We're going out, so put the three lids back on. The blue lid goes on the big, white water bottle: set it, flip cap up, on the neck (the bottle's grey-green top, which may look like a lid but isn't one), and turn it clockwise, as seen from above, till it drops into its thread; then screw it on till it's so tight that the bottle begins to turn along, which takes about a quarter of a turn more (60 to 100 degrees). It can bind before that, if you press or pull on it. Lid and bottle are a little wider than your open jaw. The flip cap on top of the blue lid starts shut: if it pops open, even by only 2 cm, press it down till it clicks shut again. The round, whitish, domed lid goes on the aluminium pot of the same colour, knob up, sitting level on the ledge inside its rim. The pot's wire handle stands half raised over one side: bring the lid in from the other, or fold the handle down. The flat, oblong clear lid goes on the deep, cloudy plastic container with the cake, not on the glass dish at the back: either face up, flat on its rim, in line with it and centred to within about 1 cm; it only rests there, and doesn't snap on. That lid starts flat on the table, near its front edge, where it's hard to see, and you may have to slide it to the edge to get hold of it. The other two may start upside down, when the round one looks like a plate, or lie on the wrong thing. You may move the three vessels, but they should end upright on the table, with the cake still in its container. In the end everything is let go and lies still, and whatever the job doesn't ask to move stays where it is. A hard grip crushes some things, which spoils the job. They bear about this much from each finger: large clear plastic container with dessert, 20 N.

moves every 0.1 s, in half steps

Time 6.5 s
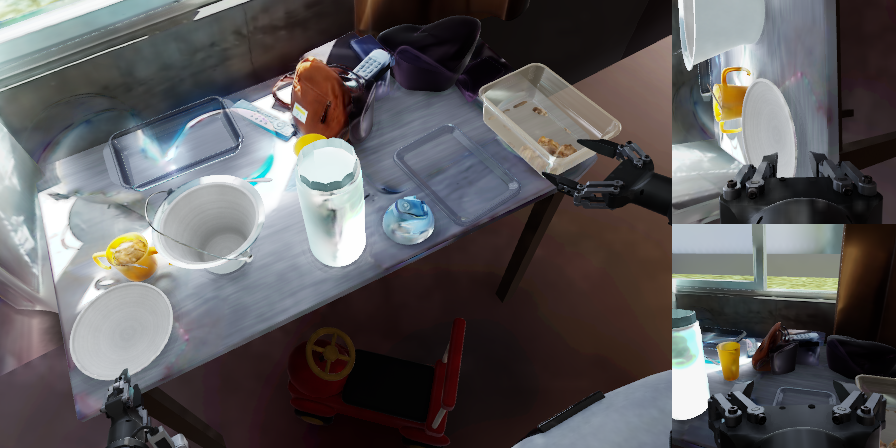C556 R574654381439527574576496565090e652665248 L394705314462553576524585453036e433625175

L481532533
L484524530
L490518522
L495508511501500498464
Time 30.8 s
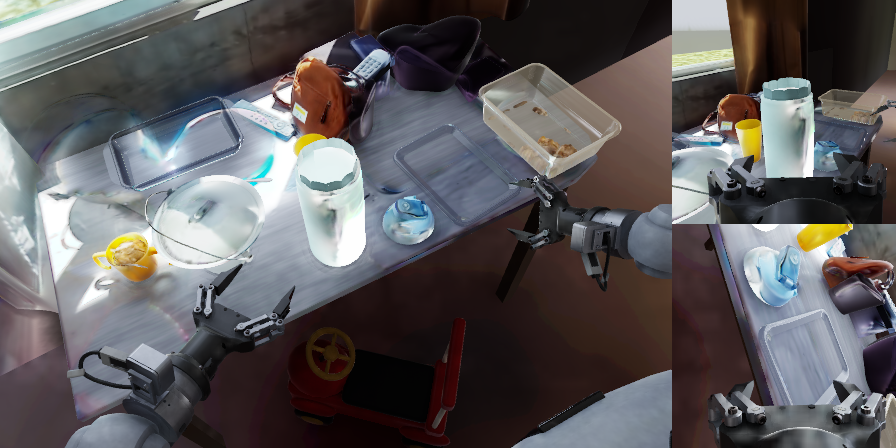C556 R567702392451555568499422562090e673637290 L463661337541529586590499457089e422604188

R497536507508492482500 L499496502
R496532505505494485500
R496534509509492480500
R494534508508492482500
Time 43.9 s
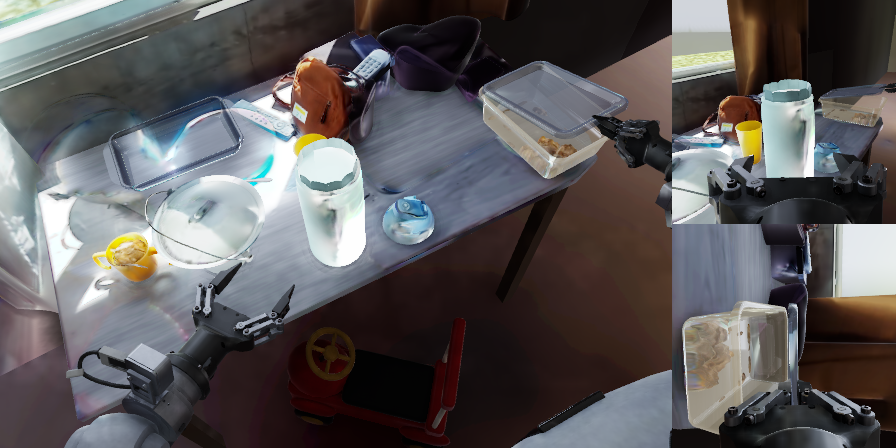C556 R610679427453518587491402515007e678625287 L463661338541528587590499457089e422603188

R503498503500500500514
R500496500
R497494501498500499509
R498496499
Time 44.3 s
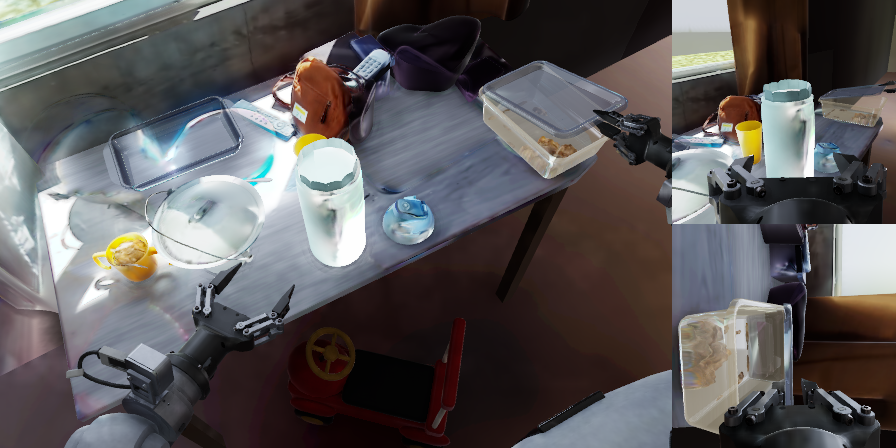C556 R610678428453518587491402516019e678625288 L463661338541528587590499457089e422603188

R502510496496500498500
R504528491491500496500
R505536489489500495500
R505532489490500493500
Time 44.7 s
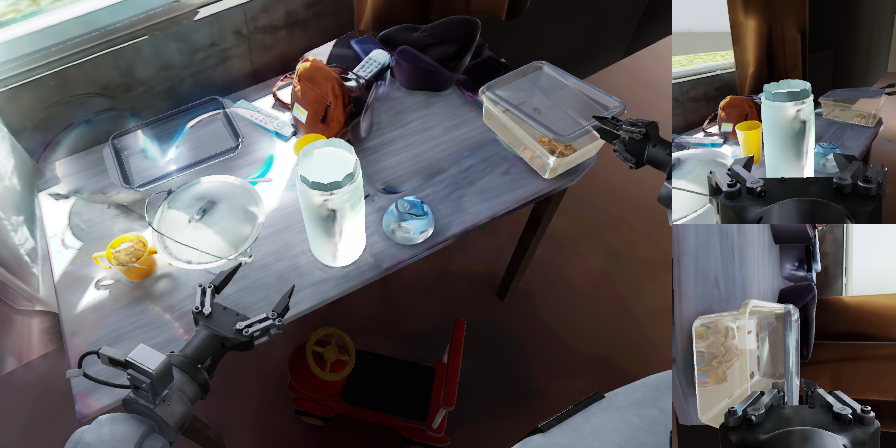C556 R611682426454524586488403521019e678624288 L463661338541528587590499457089e422603188

R504532491490500493500
R503528493491500496500
R506524487491500496500
R510524483491500496500
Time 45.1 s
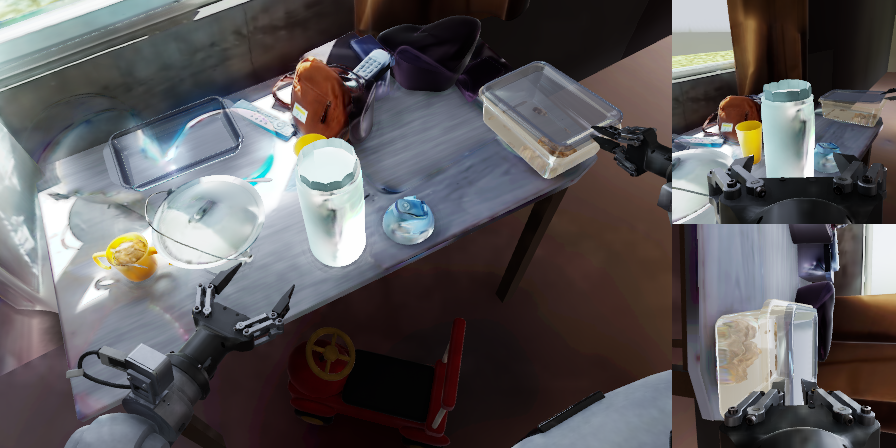C556 R612687425455530584485405526019e678622288 L463661338541528587590499457089e422603188

R514510473
R518504464
R519480452
R516458444
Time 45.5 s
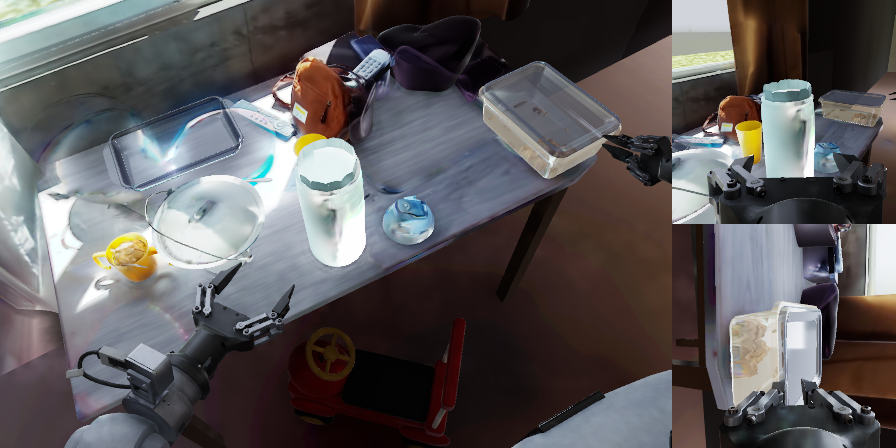C556 R616685417455532583484405528019e679624278 L463661338541528587590499457089e422603188

R484442432502500501526
R455442423502500501526
R459464449500498500518
R483488484500498500505
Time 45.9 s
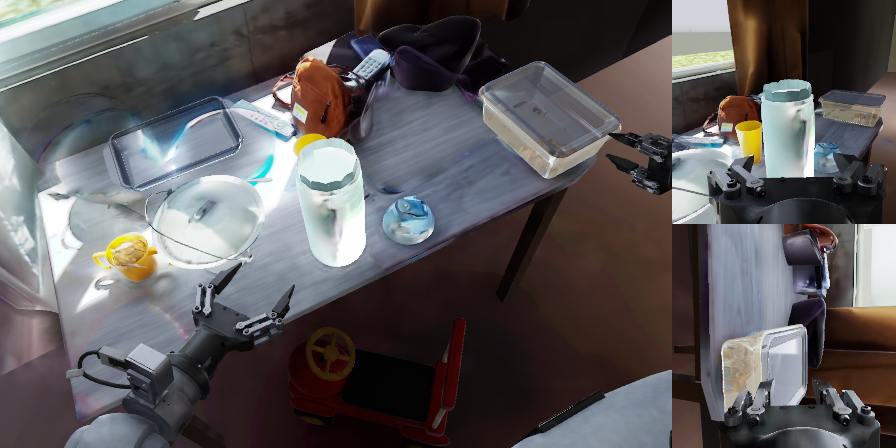C556 R610676406455531583485405527044e679625265 L463661338541528587590499457089e422603188

hold
R503504499
R501504498
R501504498
R501504498
R501504498
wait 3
R476504496504488491500
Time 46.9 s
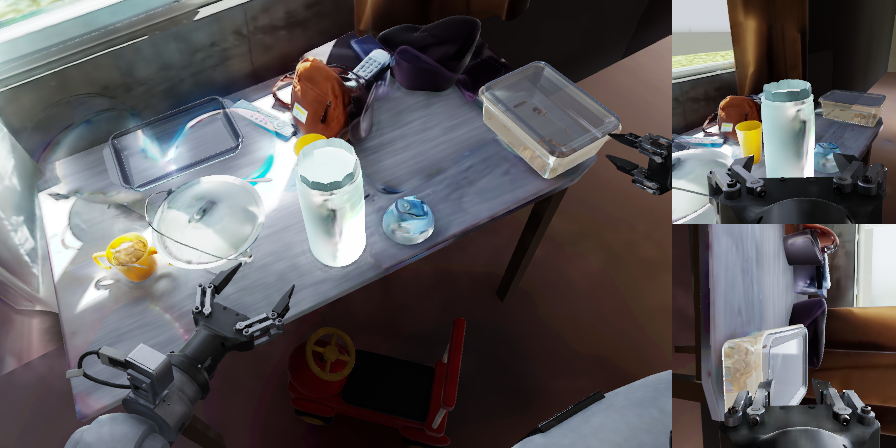C556 R610676406455532583484405528044e679625265 L463661338541528587590499457089e422603188

R449508491510474483500
R435510489511468481500
R439512489509470480500
R439510490509470480500
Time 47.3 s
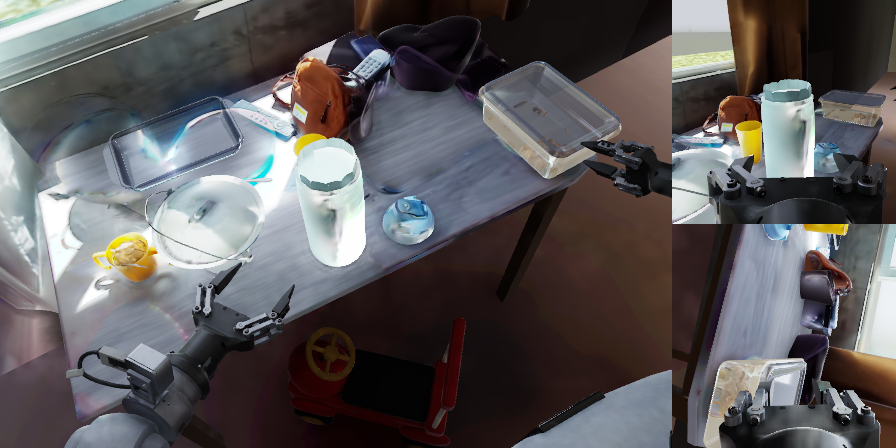C556 R597678404442533574465408514044e680620274 L463661338541528587590499457089e422603188

R439510490509468480500
R439512490509468480500
R439510490511470481500
R439510489511470481500
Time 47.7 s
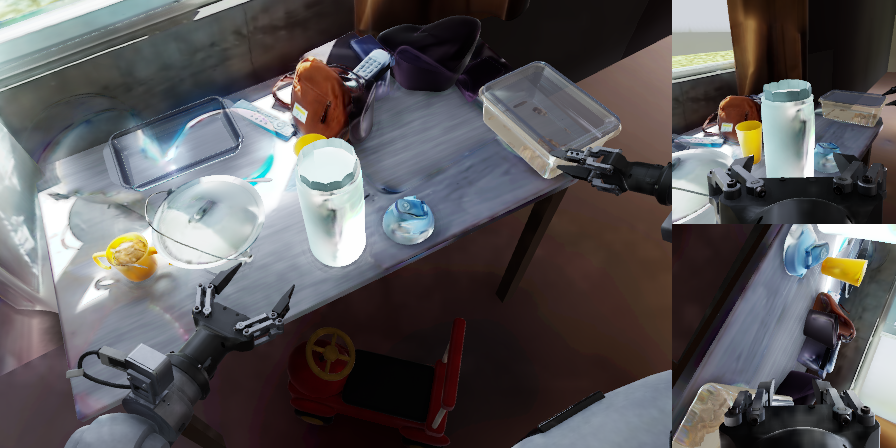C556 R584680402432537563450414497044e680615285 L463661338541528587590499457089e422603188

R438510488509468480500
R439508490509468480500
R440506493511468481500
R442506492511470481500
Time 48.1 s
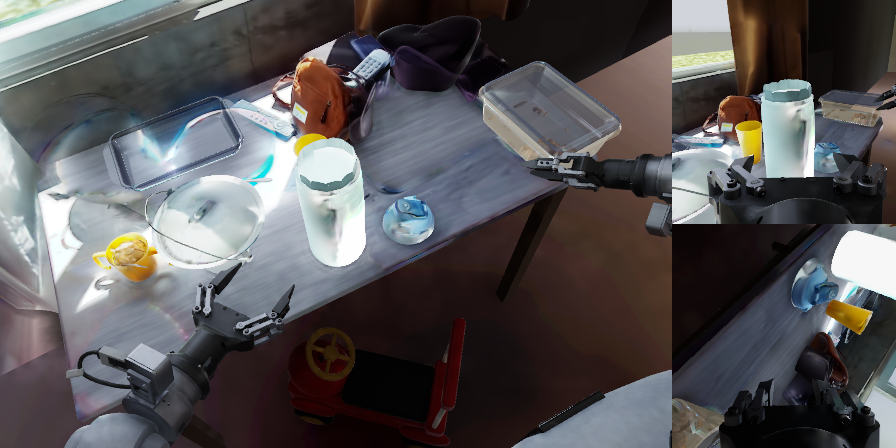C556 R572682400425544549440423478044e677609298 L463661338541528587590499457089e422603188

R444508493511470481500
R444506493511468481500
R448506494509468480500
R450506495509470480500
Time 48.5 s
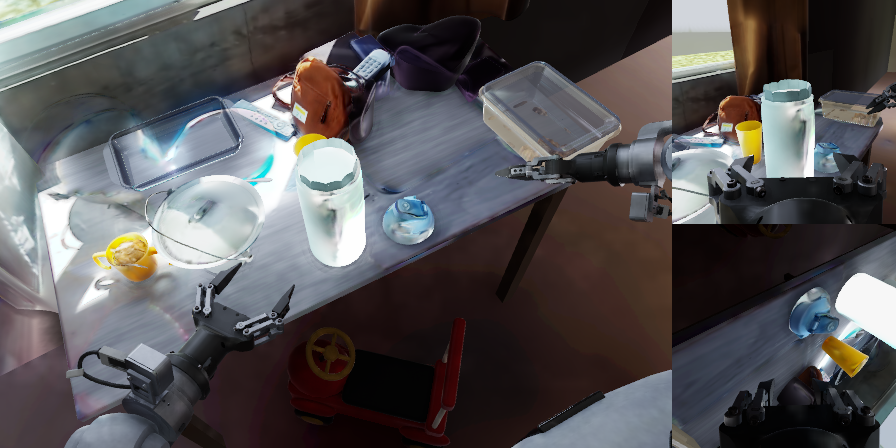C556 R560684398422552535437434459044e672602311 L463661338541528587590499457089e422603188

R451506496511470481500
R452506494511470481500
R454508495512470479500
R457506494511468481505
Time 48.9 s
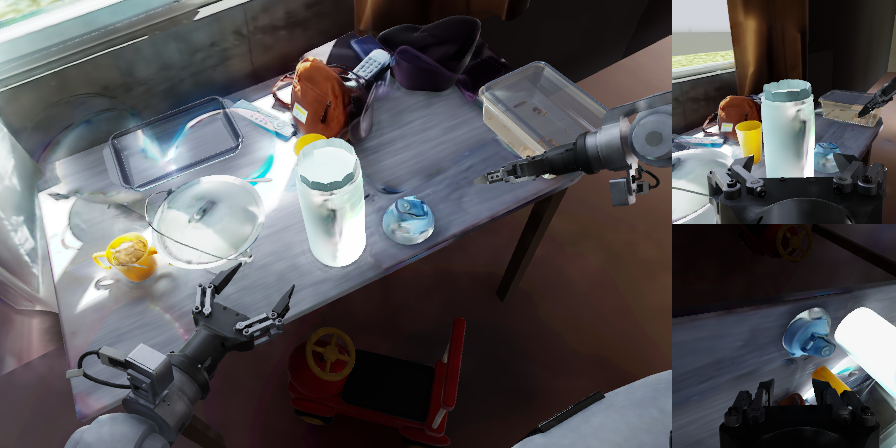C556 R550686396424561522440447440045e664594324 L463661338541528587590499457089e422603188

R459504495509468480505
R461506500512470479507
R459502499511470481505
R461502498511470481506
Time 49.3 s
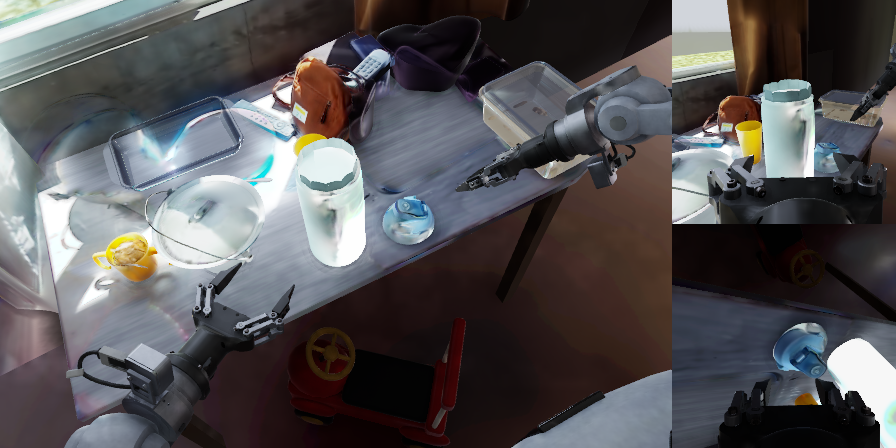C556 R542687395430571511449461424052e653587334 L463661338541528587590499457089e422603188

R462504501512470479500
R465502500511470481506
R464500502511470481500
R468502503511470481506
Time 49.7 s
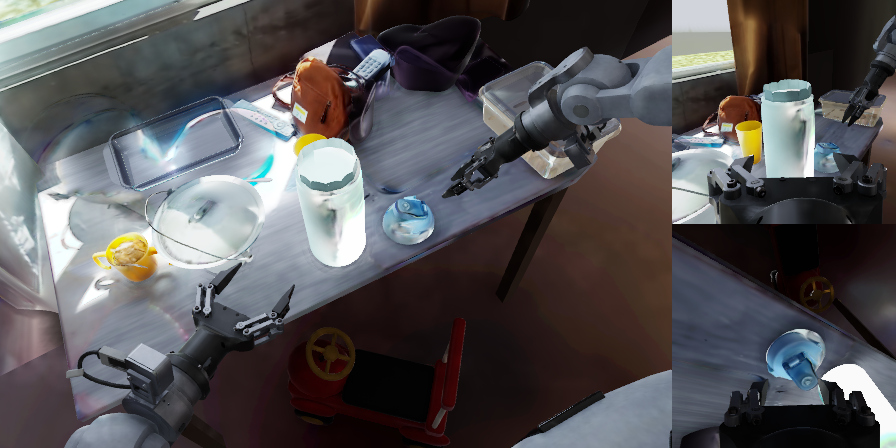C556 R535688394440580502463474411059e640581342 L463661338541528587590499457089e422603188

R466500503511468481500
R470502504512470479506
R471502502512470479500
R471502502511470481506
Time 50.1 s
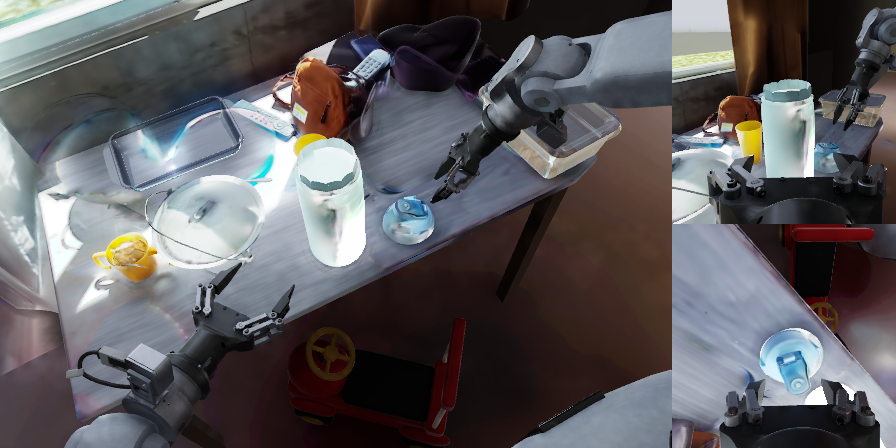C556 R529689394452588496481485403065e626575348 L463661338541528587590499457089e422603188

R470502504511470481500
R483500503507484488500e442472507
R486502502505486489500e446472504
R488504503506482485500
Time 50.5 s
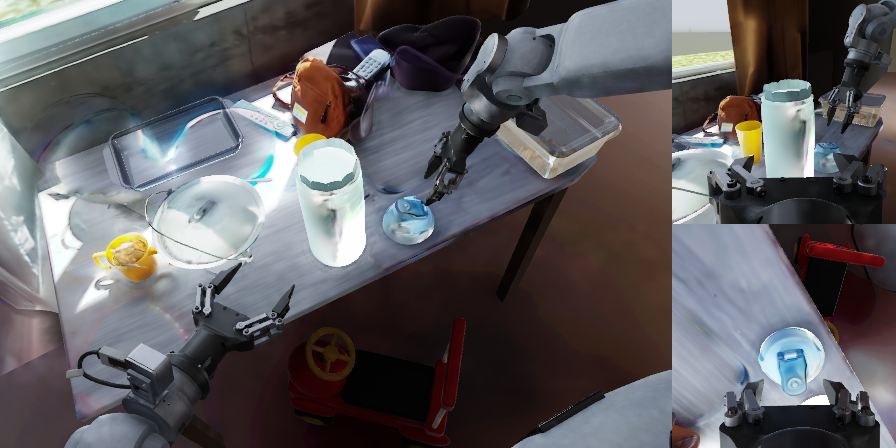C556 R525690394462592494495491401068e614571350 L463661338541528587590499457089e422603188

R477498503507482488500
R488498501505490493500
R492500503505490493507
R488502501504488491507
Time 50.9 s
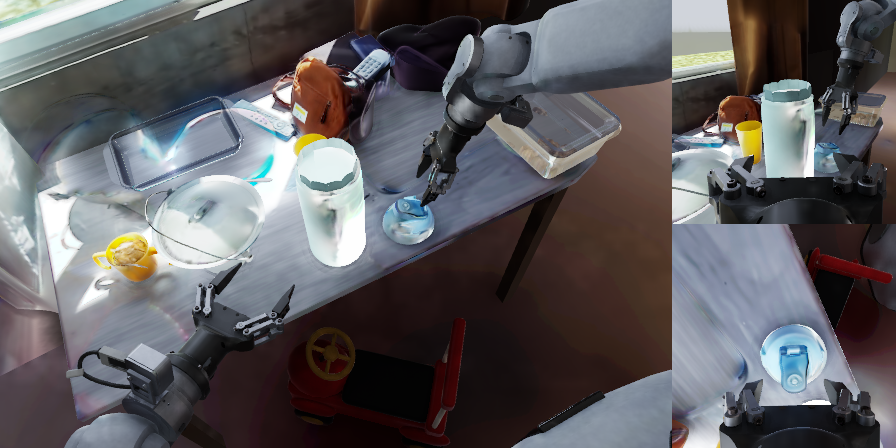C556 R523691394469595494504495400072e606569350 L463661338541528587590499457089e422603188

R482500501504486491500
R485502500506486492500
R489500500505490493500e465486495
R494500499e477488497
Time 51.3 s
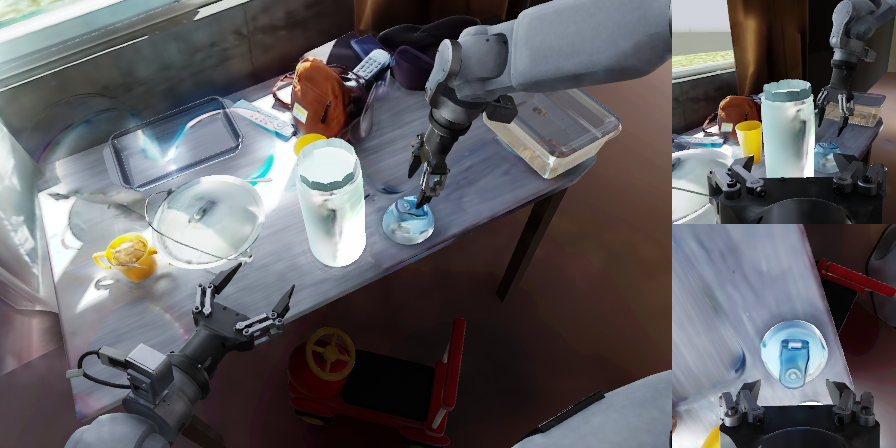C556 R520691393474596495512498401075e600567350 L463661338541528587590499457089e422603188

R498496504
hold
hold
hold
